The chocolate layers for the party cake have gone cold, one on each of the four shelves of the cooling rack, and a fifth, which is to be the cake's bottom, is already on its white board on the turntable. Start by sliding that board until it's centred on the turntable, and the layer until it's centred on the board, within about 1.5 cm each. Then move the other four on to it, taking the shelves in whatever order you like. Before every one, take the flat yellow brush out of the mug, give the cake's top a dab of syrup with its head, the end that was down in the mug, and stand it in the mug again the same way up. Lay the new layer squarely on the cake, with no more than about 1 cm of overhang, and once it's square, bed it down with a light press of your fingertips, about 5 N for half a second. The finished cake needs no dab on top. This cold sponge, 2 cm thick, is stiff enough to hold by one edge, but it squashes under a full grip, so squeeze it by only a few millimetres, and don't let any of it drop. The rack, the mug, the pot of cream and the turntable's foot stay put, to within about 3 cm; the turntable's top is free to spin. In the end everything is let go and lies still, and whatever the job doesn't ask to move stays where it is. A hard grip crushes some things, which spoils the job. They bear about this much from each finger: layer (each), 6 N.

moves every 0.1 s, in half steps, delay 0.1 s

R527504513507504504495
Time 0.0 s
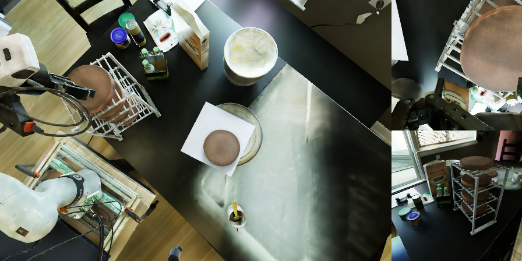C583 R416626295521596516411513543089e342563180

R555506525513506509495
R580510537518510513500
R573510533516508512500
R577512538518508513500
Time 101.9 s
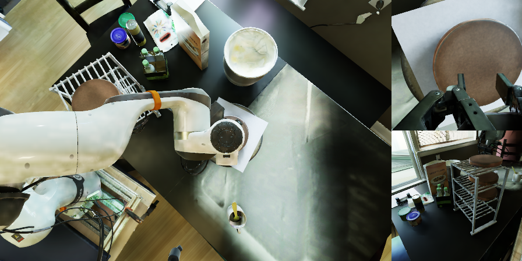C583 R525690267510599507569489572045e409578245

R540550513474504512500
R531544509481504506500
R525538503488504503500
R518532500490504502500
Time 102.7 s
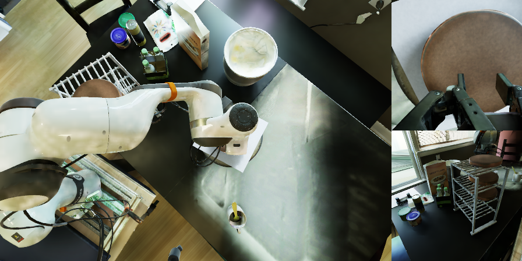C583 R528699268505600498570498572045e416588251

R511526510
R512522512
R512518512
R512514512
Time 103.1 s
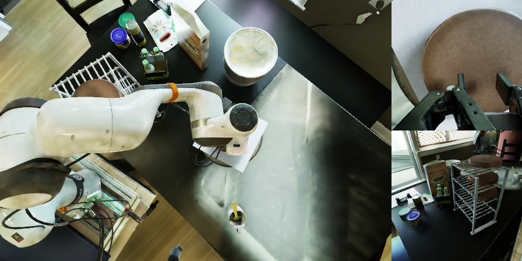C583 R528700267505600497570499572045e416589251

R512514512
R512514512
R510514512
R505512507
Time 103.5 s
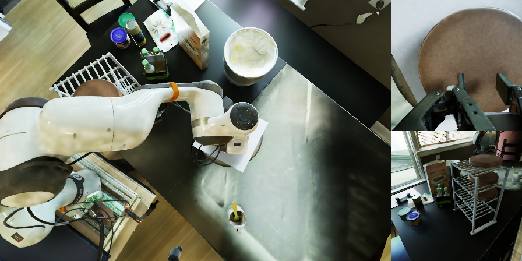C583 R530701268505600496570499571045e417590252

R502506505
hold
R498496499
R499494497
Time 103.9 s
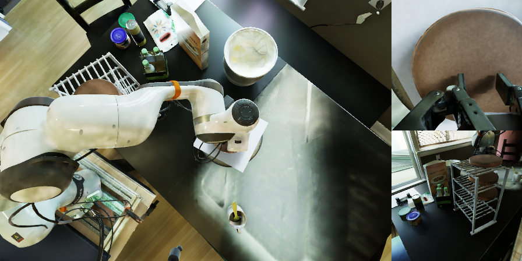C583 R530703269505600495571500571045e418592253

R497496496
R496496498
R496498500
R496498500
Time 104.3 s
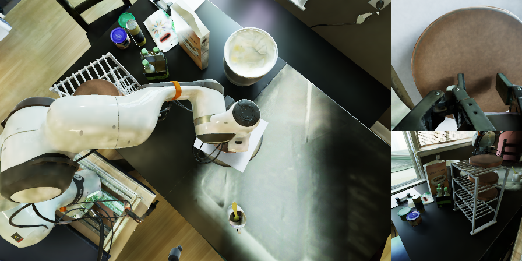C583 R530702269505600495571500570045e418592253

R496498500
R496498500
R496498500
R496498500
R496498500
R496498500
R496498500
R496498500
R496498500
R496498500
R496500500
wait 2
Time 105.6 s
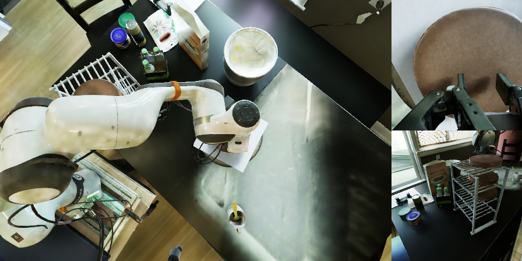C583 R530702269504600495571500570045e418592252

hold
hold
hold
hold
R478494485502498501485
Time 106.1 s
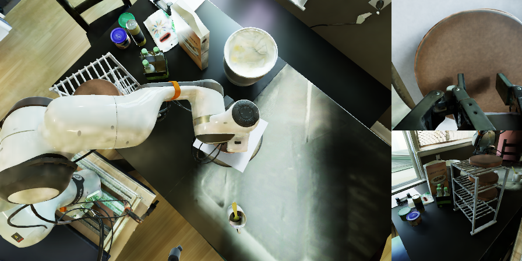C583 R529702269504600495571500571045e417591252

R453490468502500501485
R433484454504500502488
R422478446504500502484
R415474443504500502486
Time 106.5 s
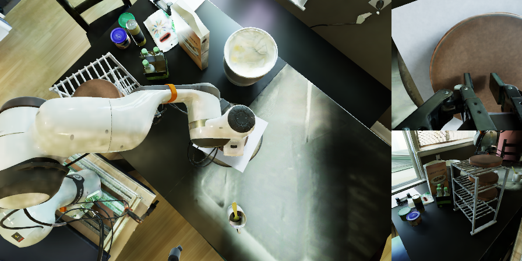C583 R523702264502600497571501571027e414586250

R413474442504500500489
R412478439504500500486
R411484436503498499488
R428488447501498498491
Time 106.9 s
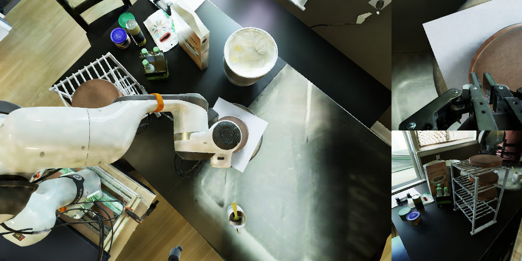C583 R510699257499600500571500570003e407577245

R453508464
R476528477
R494544486
R506552492495500496496
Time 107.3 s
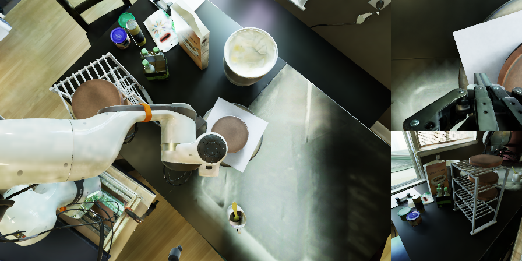C583 R502701252498600501570500571003e404572242

R515546496497500496514
R521534497
R527522495
R534510499498502495491
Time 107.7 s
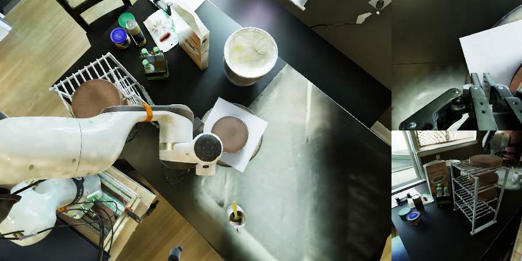C583 R501706252498600500570501571018e405573243

R538504503498502495485
R545502509498502495489
R548502512
R542504509
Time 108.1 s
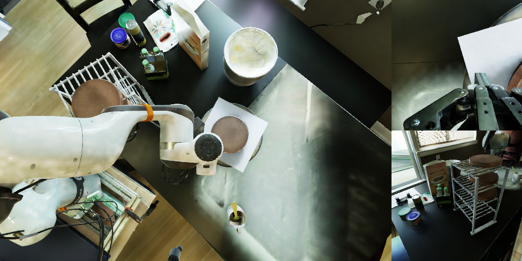C583 R502705253499600501570500572002e405574244

R543506508
R540508509
R539508506
R540506509
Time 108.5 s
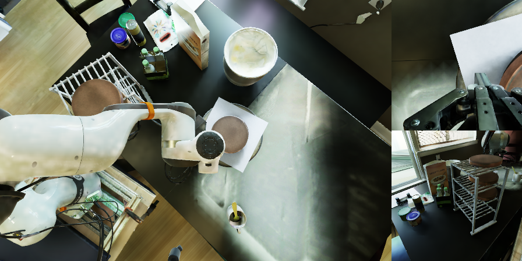C583 R504705255500600501569500572002e405575244

R539506510
R538506510
R532506507
R530508503
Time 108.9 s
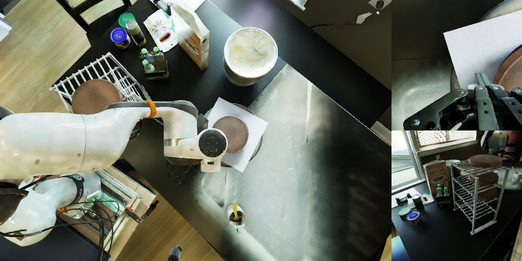C583 R506704256500600501569499572002e406575245

R526510502
R524510501
R524510501
R524508501
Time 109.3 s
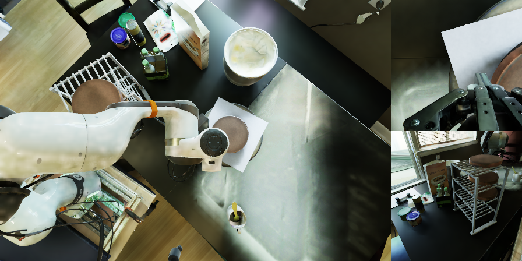C583 R507705256500600500570500572002e407576245

R518506500
R511502501
R504500502
hold
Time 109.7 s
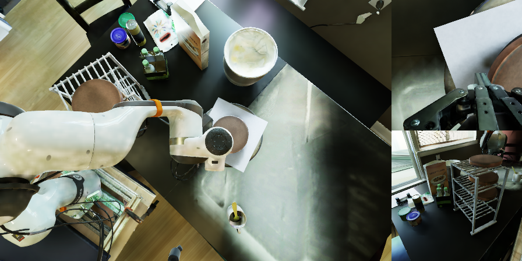C583 R510706256500600499571501571002e409578246

hold
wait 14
R491478496
R487458491
R480440486
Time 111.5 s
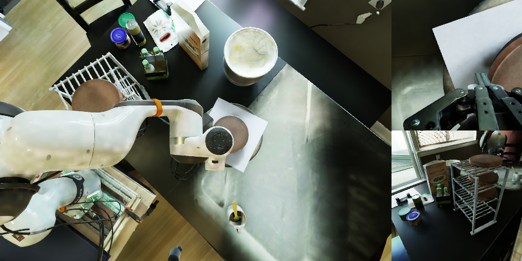C583 R509705256500600500571500570002e408577245

R477428480
R499438493496500500497
R525452512494500499514
R550476529492500498500
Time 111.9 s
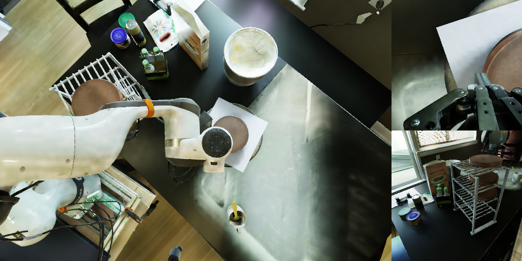C583 R509695257502600502571497571003e405574243

R572494540489500499500
R582508542487500498490
R588520543487500498487
R586528538487500500490
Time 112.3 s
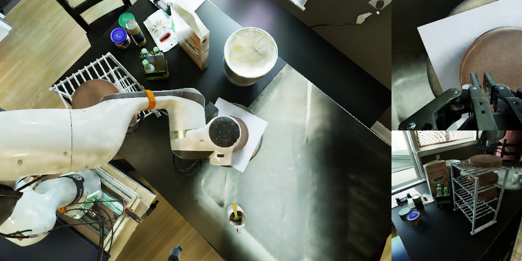C583 R517692265504600501570496571004e407577245

R581528531488500501500
R571526524488502501500
R557532515491502500520
R545536509493502501520
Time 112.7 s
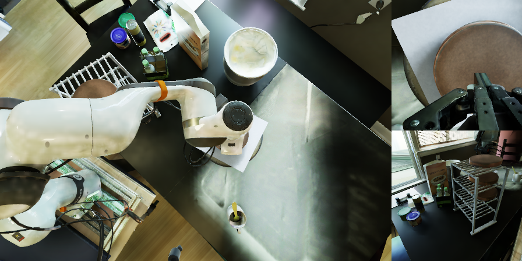C583 R525693270505600498570497571006e412583249

R533538505495500502517
R526534502495500502508
R521532502496502503522
R518532500496502503521
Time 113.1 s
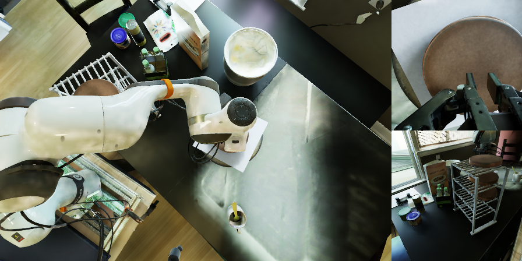C583 R528697270506600497570498571024e415587251

R516532499496502503521
R514534498496502503515
R515530501497502501506
R515526501
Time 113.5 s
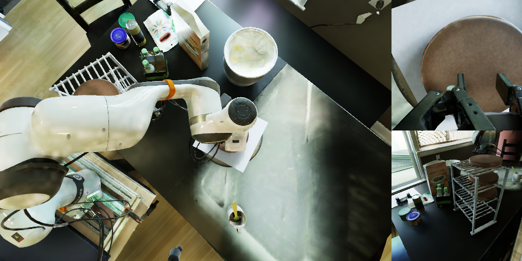C583 R528699270505600496570499571045e415588251

R515520501
R518518500
R518516500
R518516500
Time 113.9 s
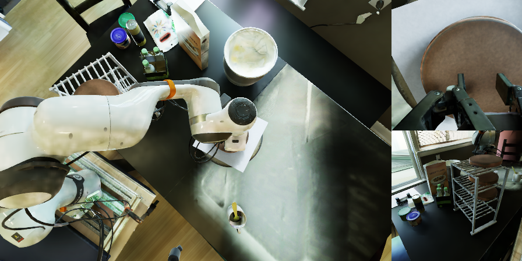C583 R528700270505600496570500571045e416589252

R515516501
R511512501
R506508501
hold
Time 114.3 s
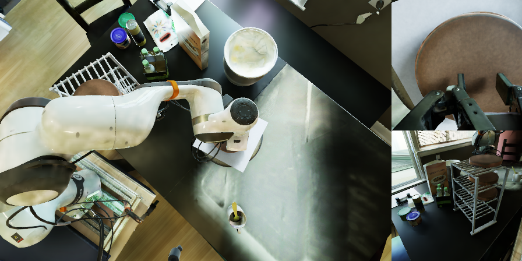C583 R530702270505600495571500571045e417591252

hold
R497494501
R496494500
R495496497
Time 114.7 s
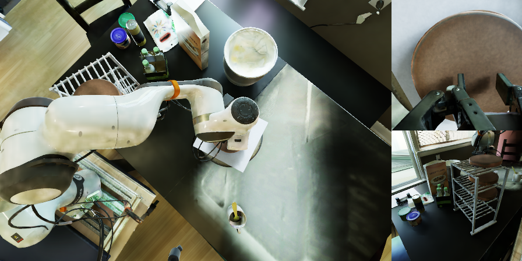C583 R530702271505600495571500571045e418592252

R495496497
R495496497
R494496499
R494496499
R494496499
R494496499
R496496500
R496496500
R496498498
R496500498
